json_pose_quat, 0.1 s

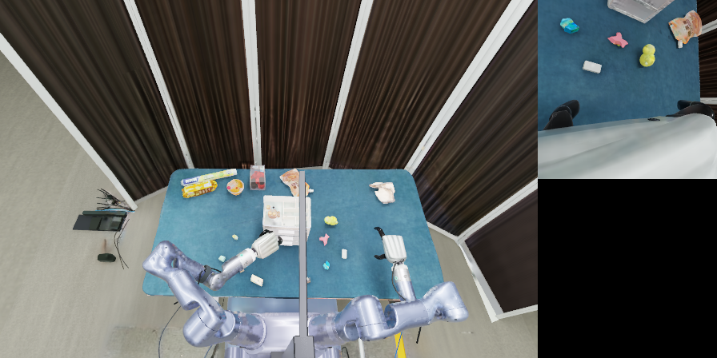R 341 -395 212, 48 42 -77, 85 -1 52, 105, tips -7 67 139, -11 157 137, -22 85 85, -38 77 76, -54 79 68. L 354 70 198, 51 6 -86, 31 -94 12, 101, tips -5 67 139, 3 153 141, 19 82 84, 31 76 70, 49 80 63. Camera -117 45 1411, 54 1 -84, 0 -100 -1
{"right": {"position": [0.341, -0.395, 0.212], "rotation": [0.041, 0.626, 0.704, 0.334], "gripper": 0.105, "thumb": [-0.007, 0.067, 0.139], "index": [-0.011, 0.157, 0.137], "middle": [-0.022, 0.085, 0.085], "ring": [-0.038, 0.077, 0.076], "little": [-0.054, 0.079, 0.068]}, "left": {"position": [0.354, 0.070, 0.198], "rotation": [0.015, 0.948, 0.169, 0.268], "gripper": 0.101, "thumb": [-0.005, 0.067, 0.139], "index": [0.003, 0.153, 0.141], "middle": [0.019, 0.082, 0.084], "ring": [0.031, 0.076, 0.070], "little": [0.049, 0.080, 0.063]}}

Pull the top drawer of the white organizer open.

{"left": {"position": [0.359, 0.038, 0.195], "rotation": [0.010, 0.946, 0.100, 0.308], "gripper": 0.093, "thumb": [-0.005, 0.069, 0.138], "index": [0.004, 0.150, 0.142]}}
